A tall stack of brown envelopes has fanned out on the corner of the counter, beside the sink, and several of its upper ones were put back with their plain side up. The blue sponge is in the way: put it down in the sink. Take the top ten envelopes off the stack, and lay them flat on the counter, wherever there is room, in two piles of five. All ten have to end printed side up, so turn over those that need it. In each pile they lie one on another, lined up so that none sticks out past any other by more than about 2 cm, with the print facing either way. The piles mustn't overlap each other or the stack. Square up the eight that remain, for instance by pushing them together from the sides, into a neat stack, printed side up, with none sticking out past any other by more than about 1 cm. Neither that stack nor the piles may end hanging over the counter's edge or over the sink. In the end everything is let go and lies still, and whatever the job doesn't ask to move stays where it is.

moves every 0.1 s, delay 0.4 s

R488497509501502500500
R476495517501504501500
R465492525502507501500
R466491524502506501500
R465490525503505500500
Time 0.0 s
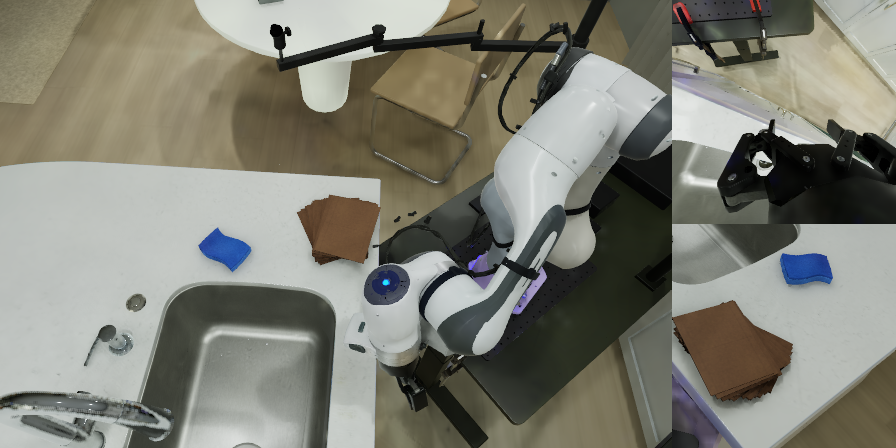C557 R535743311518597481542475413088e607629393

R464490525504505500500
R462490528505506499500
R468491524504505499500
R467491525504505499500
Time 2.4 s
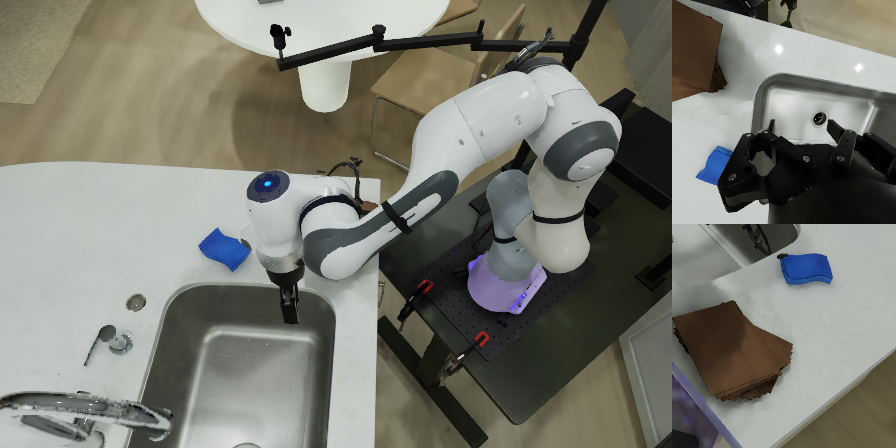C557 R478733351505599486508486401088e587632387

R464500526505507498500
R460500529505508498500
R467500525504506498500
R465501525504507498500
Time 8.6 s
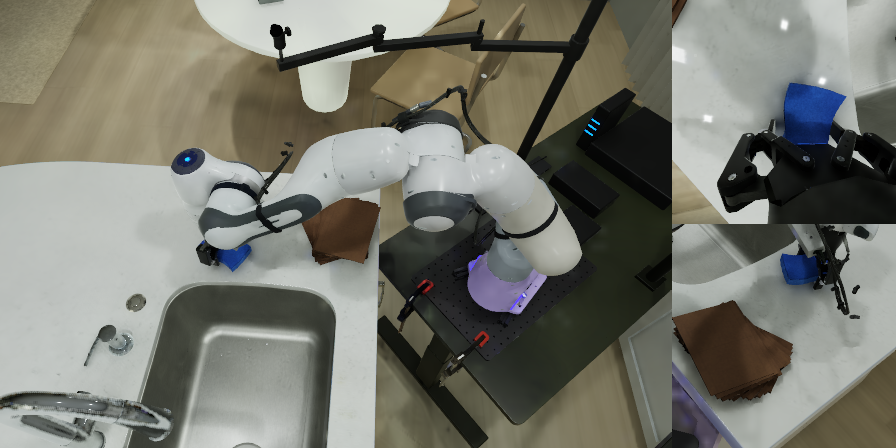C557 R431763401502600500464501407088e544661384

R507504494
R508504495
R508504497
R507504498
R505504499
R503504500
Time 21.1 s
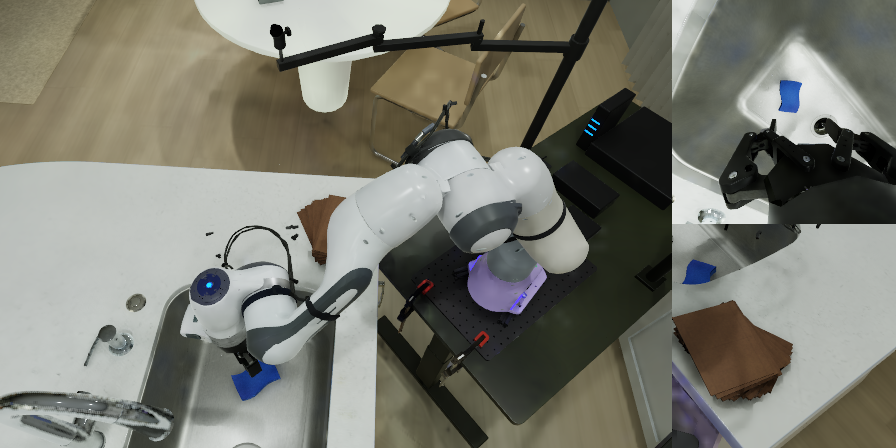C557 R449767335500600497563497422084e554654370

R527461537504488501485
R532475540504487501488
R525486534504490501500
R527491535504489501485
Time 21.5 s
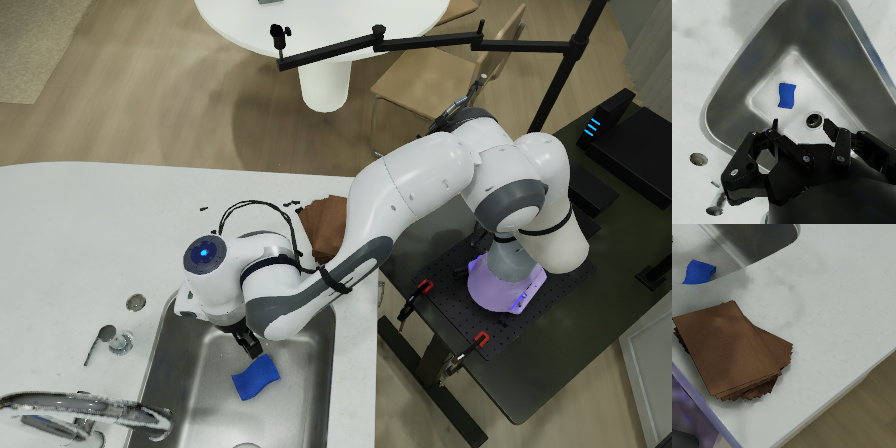C557 R453744337501600497565497424077e563645374

R528494536504488501485
R531494540504487502487
R524495534503489502500
R524493535503489503484
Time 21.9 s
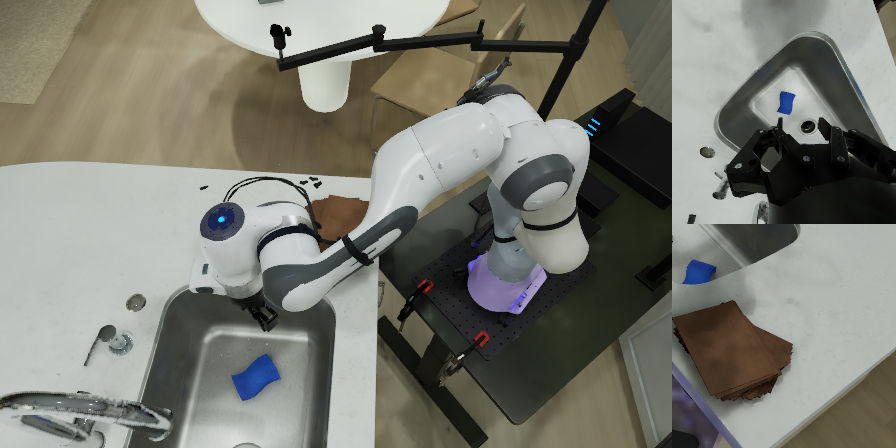C557 R461735346501600497573497432062e572639379

R524493536503488504484
R527493539503486504487
R520494533503489505500
R521493534502489505484
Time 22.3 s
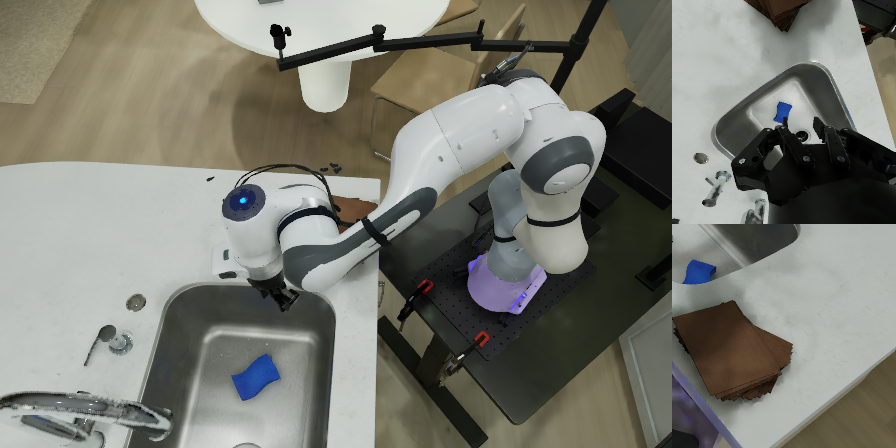C557 R471734355504600498580496440047e580634384

R522493535503488505484
R524493537503487505487
R519493533503489505500
R516492530503490505484
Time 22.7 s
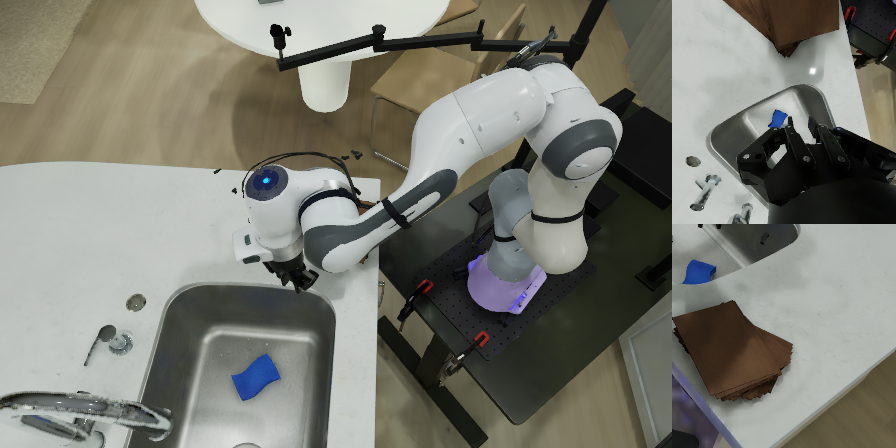C557 R479733363504600498586495449030e589631389

R513492527503491505484
R509493525503492505487
R506493523503493505500
R503494521503494505500
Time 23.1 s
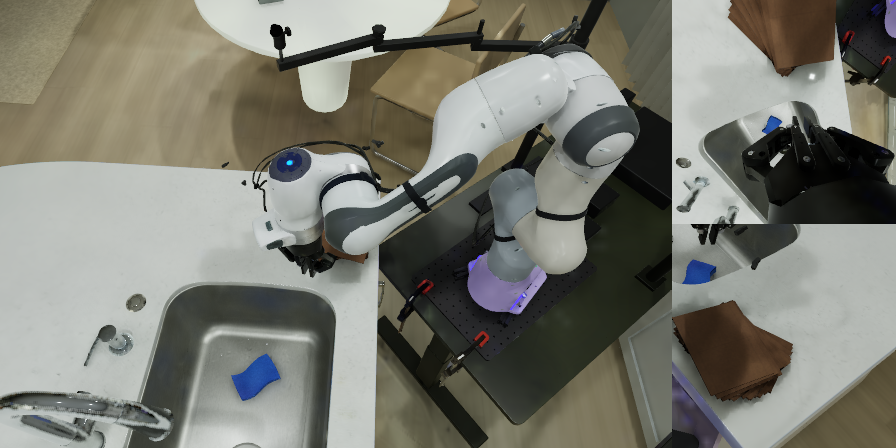C557 R488732371504600498591495459014e598630393

R500494519504495505500
R498494518504495505500
R497494517504496505500
R496493516504496505500
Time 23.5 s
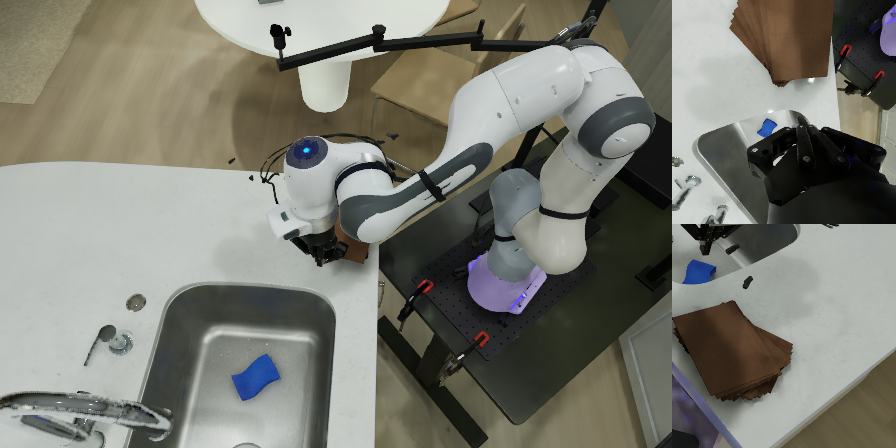C557 R494731376504600497594495465000e604629396

R496493517504496505500
R494493515504497504500
R492494514504498504500
R490494512504499504500
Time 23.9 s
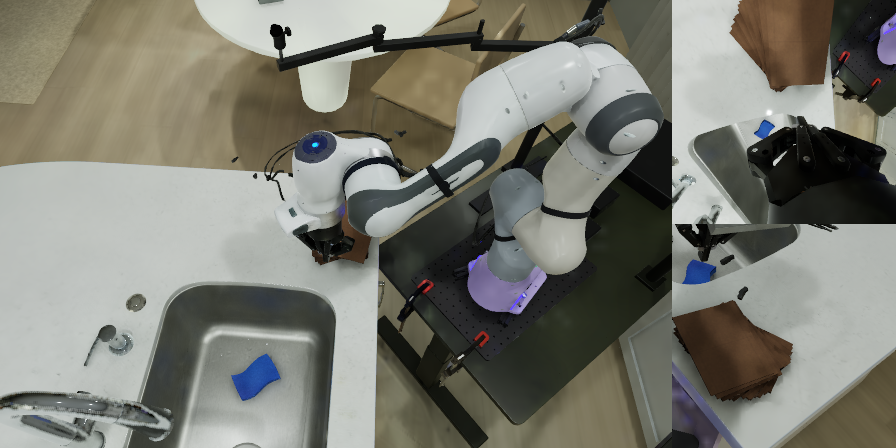C557 R497731379504600497595495469000e608629398

R489494511504499504500
R489494511504499504500
R489494511504499504500
R490494509503499504500
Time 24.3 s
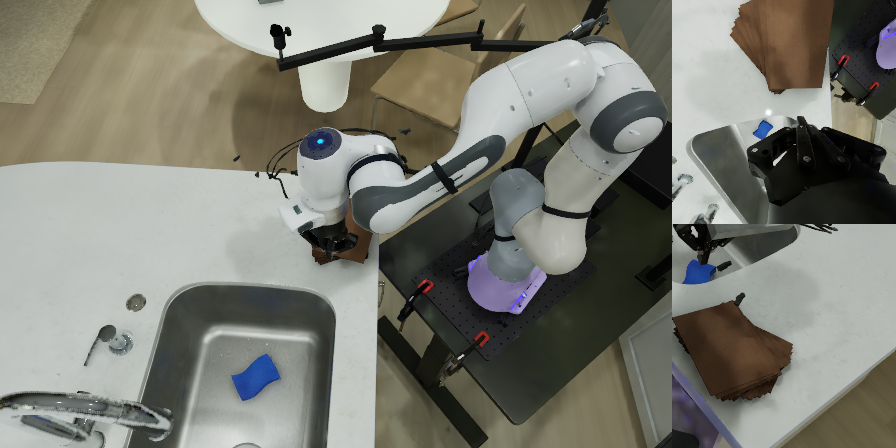C557 R499731380504600497596495471000e610629398

R492495505502500503500
R495497502
R497498500
R498499499
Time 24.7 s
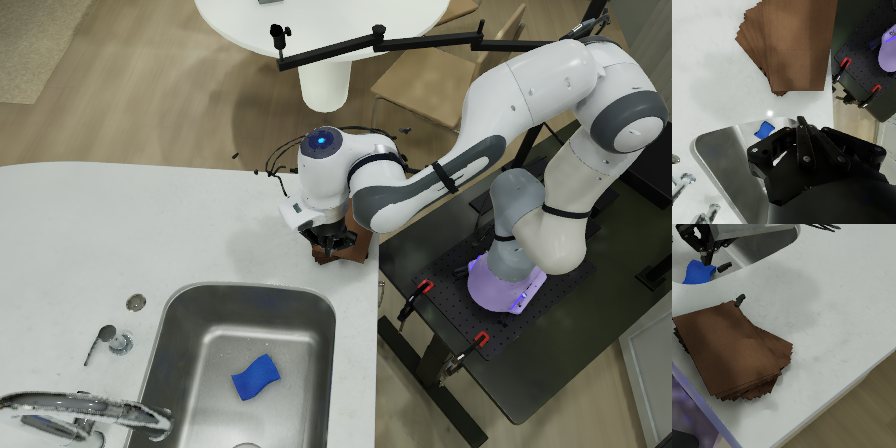C557 R497731382502600499596498472000e610629399

hold
hold
hold
hold
